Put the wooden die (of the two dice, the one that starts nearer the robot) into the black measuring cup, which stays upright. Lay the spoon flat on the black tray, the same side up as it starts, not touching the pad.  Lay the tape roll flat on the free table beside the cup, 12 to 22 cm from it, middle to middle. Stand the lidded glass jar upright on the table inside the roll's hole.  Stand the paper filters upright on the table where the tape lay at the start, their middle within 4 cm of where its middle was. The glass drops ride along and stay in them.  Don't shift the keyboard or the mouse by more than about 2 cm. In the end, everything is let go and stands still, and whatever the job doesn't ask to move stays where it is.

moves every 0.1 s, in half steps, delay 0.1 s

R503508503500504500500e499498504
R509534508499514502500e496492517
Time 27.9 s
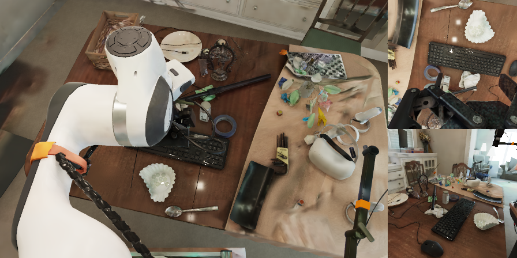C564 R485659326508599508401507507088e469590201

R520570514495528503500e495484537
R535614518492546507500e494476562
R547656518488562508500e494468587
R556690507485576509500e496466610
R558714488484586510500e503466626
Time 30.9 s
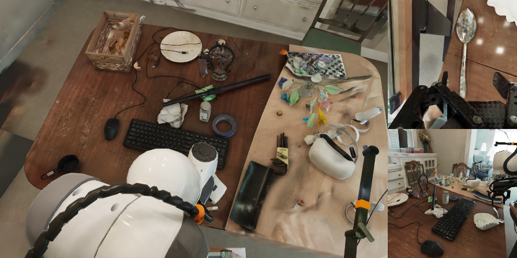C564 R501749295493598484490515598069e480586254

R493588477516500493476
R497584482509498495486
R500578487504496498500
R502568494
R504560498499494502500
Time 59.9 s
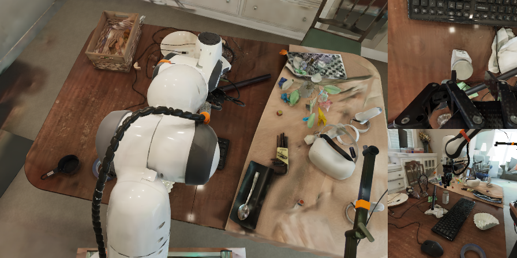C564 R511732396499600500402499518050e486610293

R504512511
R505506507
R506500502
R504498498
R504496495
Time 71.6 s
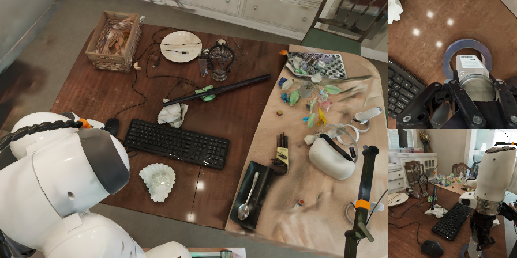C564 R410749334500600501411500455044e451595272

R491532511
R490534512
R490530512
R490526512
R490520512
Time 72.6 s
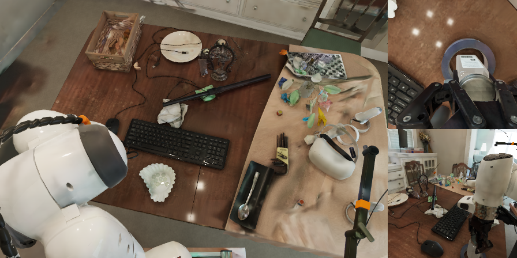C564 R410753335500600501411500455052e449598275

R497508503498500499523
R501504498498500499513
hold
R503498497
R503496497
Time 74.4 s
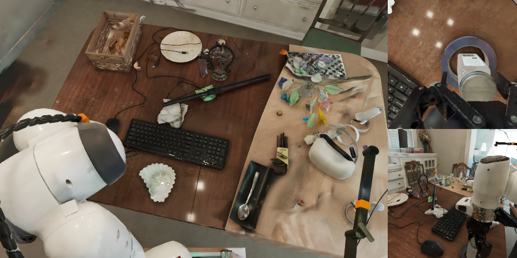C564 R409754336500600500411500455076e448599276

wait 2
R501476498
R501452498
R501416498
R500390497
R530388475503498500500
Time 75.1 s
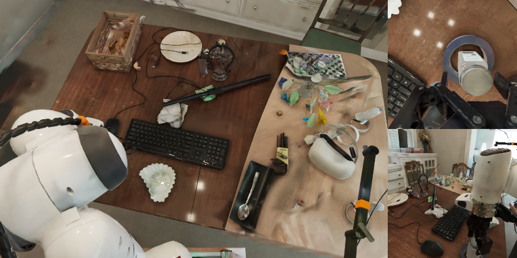C564 R409748336501600500411501455076e451596272

R561398457504496498500
R585440440503496497500
R600478437504494495500
R603504439505492494500
R576512456504492495500
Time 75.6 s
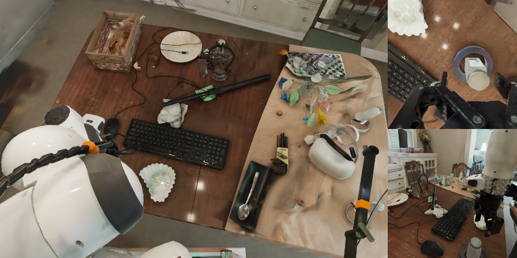C564 R420734330505600501411505454076e459588257

R569516463507492498500
R567516464507492498500
R577518462510494498500
R559512471508496499500
R562510468508496499500
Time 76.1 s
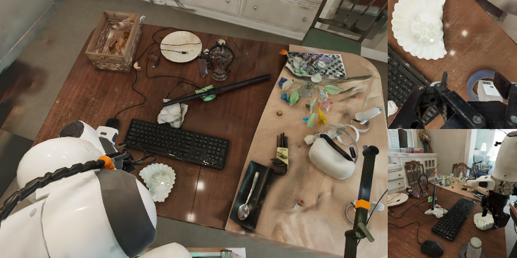C564 R436738321511599503414511450076e464586252

R559510468508496499500
R559510468508496499500
R554510472508496499500
R538506479507498501500
R528504484507498503500
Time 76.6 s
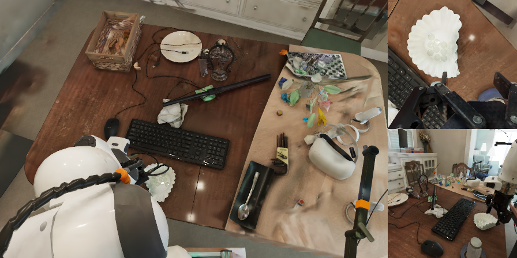C564 R447740315515599506416516449076e468585249

R522502489506498505500
R520502491505498504500
R519502492505498504500
R515502494505498504500
R514502496505498504500
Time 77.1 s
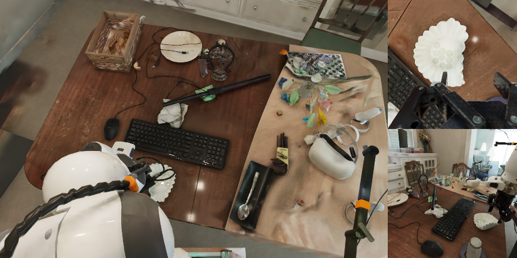C564 R451741312516598507416517448076e469584247

R512504494505500504500
R512502494506500505500
R505502497505500507500
R501500498505498507500
R497498500503498505500
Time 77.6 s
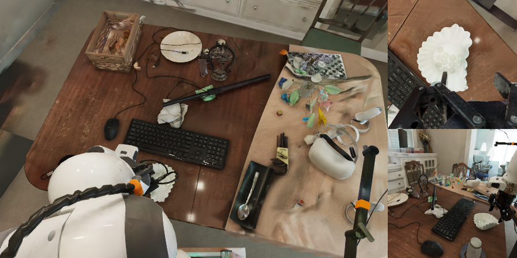C564 R454742311517598508417519448076e470584247

R496498502503500505500
R495498503503500505500
R495498503503500505500
R496500502
hold
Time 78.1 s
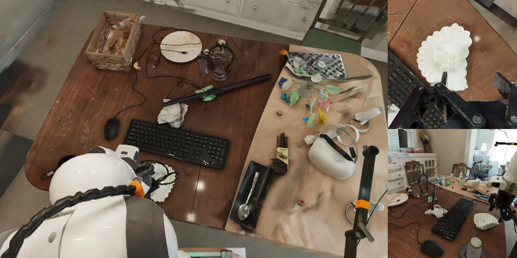C564 R454742311516598509416518449076e470584247

hold
hold
hold
hold
hold
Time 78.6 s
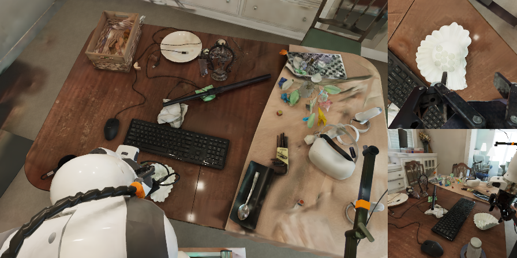C564 R453742311515598509416518448076e470584247

hold
R506528505500500500460
R514558509500502500460
R514566509497504500464
R512588510494506501474
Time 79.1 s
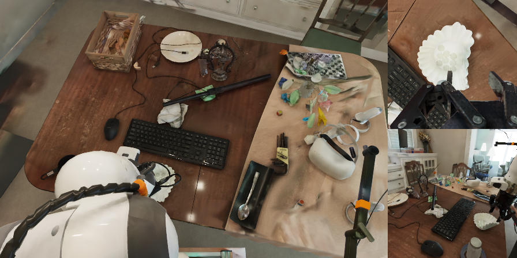C564 R455745311515598512417519448051e470585252

R509602518493504502485
R505594519494504501495
R506586518493504502500
R503576518494504501500
R501554518
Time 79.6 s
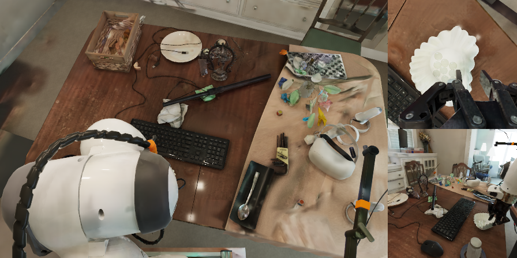C564 R457755311515598510416518449036e469590268

R497538516
R496526515498502499464
R496518512498500499464
R495516509500500500468
R495514509500500500478
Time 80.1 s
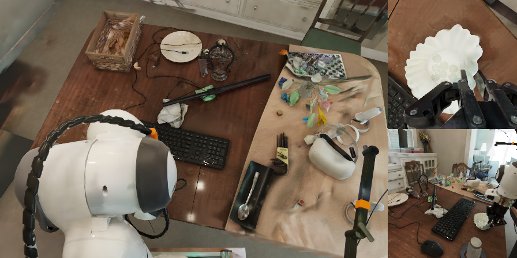C564 R458760312514599509415517449016e468594274

R497514507498500499489
R498514506498500499495
R498512506498500499495
R498512506498500499495
R498512506
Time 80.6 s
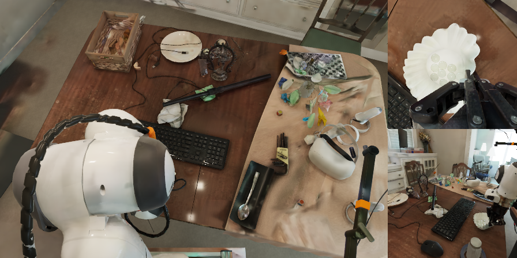C564 R457760313515598510415518450005e467594274

R498512506
R498512506
R498512506
R498488506
R498462506
R499436504
R503412497
R511420486
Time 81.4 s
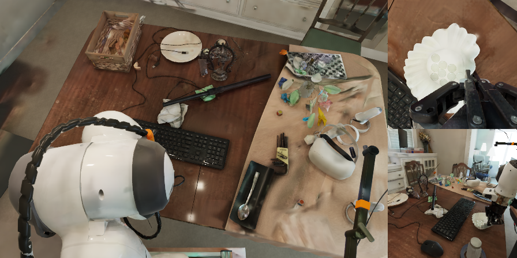C564 R455757316513599508415516450005e467592272

R520438478
R526460475
R527476476
R525486479
R522488482
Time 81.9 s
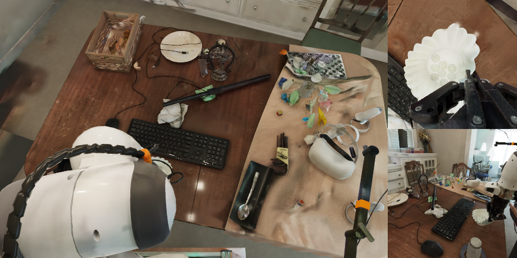C564 R455750315513599510415516450005e468588261

R516488487
R511490493
R505492497
R501496498
hold
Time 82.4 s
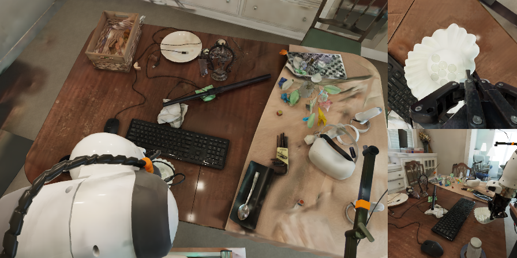C564 R457748313515598509416518449005e469587258

hold
R497504503
R497504503
R497504503
R497504503
R497504503
R497504503
R497504503
R518504525499510502495
R538504549499520502495
R543504552500520500495
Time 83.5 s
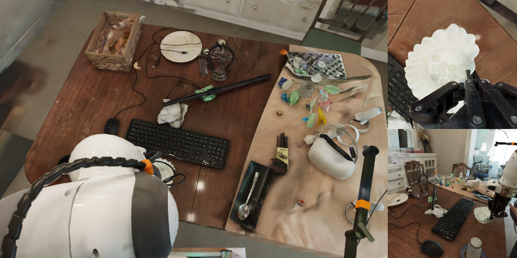C564 R458747314515598509414517452005e470586257

R553504561500522500495
R559506563498526499495
R566506571498528499495
R552508557498522499495
R552508560498522499495
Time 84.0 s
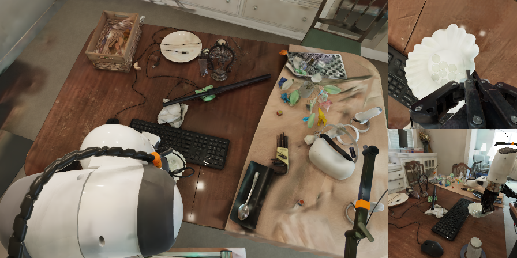C564 R467747325516598507407517467005e471588262

R555508562498524499495
R565506573498528499495
R555506560498522499495
R556508561498522499495
R559510563498524499495
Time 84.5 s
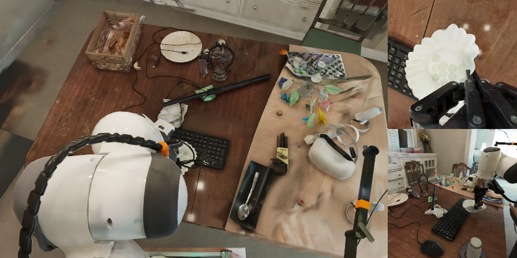C564 R477747337517599504403517484005e472590268

R566508571498528499495
R555508560498522499495
R558508562498522499495
R560508566498526499495
R566506574498528499495
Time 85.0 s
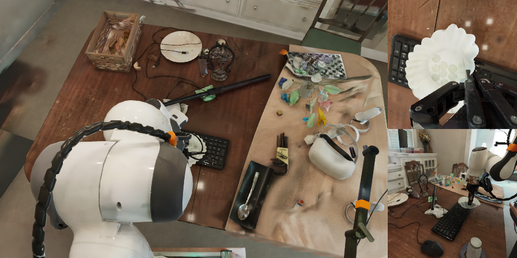C564 R486747347517599501401517498005e474593274

R556506561497522497495
R559508563497522497495
R561510567498526499495
R569508577498530499495
R558508562498524499495
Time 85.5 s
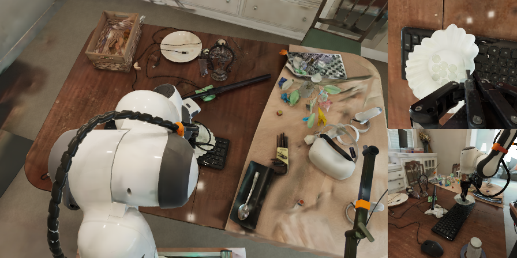C564 R495746358516599498402516515005e476597280

R561508565497526497495
R563510569497528497495
R569508577497532497495
R558508565500526497495
R561510567500528497495
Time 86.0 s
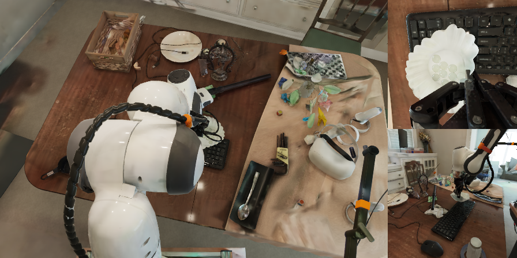C564 R505746369515599495406516530005e479603287

R564510567500532497495
R571508575498534496495
R559508563498528496495
R563508569498528496495
R566510571498532496495
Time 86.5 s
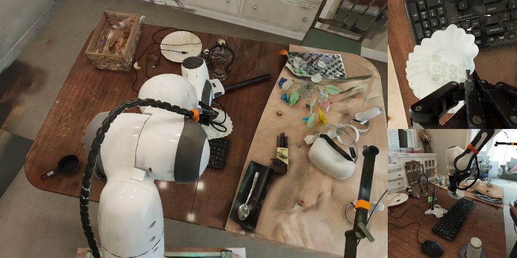C564 R514746380514599493412516544005e481609294

R572508579498536496495
R562510566498528496495
R554538557498524496495
R546566545498520496495
R538568536498516496495
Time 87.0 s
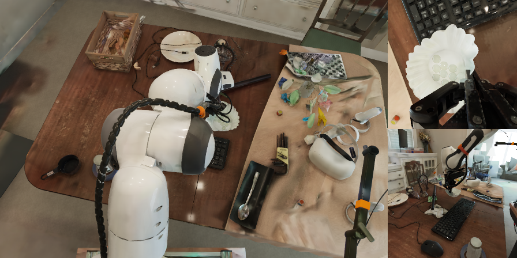C564 R522749391512599490420516558005e485619301

R531566525498512496495
R526558519498508496495
R521546515501508496495
R520538514501506496495
R520524514502506494495
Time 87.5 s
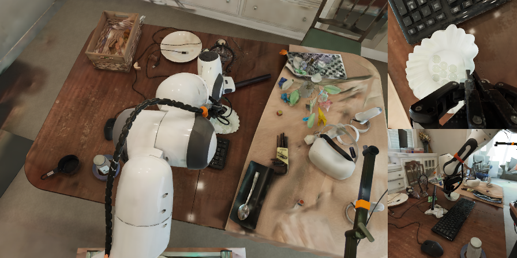C564 R524759393512599488422517560005e486627306

R520520511502504494495
R518520509501504496495
R518518509501504496495
R518518509501504496531
R518518509501504496531
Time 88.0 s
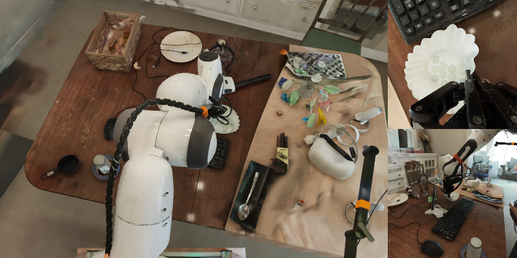C564 R524759393512599488422517561006e486628306

R518518507501502496529
R513508506503502497519
R508498506503502497509
R502490504
R499488502
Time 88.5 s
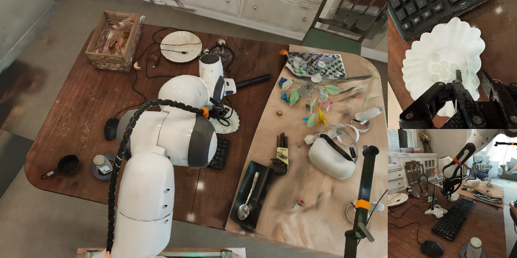C564 R527763394513598489424517562036e487631307

R497492497
R497494495
R498494493
R498494493
R498494493
R494466495
R491440498
R488420498498500499514
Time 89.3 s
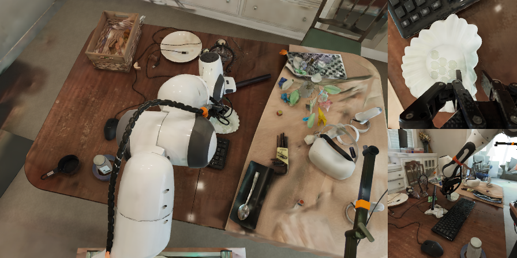C564 R526761396514599490424517562036e486630307

R487412494497500500514
R489436488496500502511
R493464484
R498490480
R498502480
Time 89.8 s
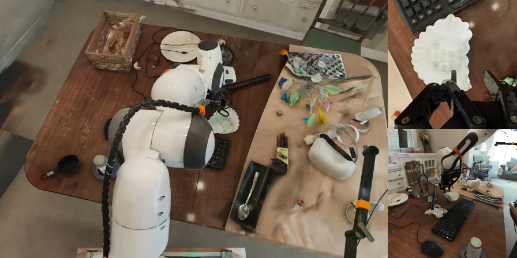C564 R525748398514599491424516563050e485624304

R498506483
R499502489
R499498494
R501496498
R500494500
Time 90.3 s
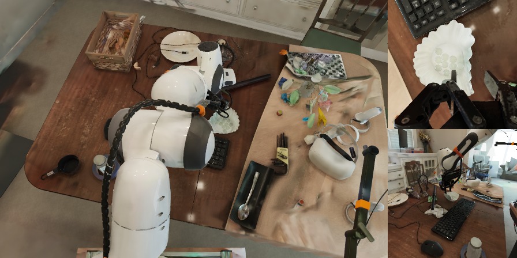C564 R524749395513599489424517563050e485624304

R502496501
hold
hold
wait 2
R511500496500502497500e503500500
R533502485501510496500e511496496
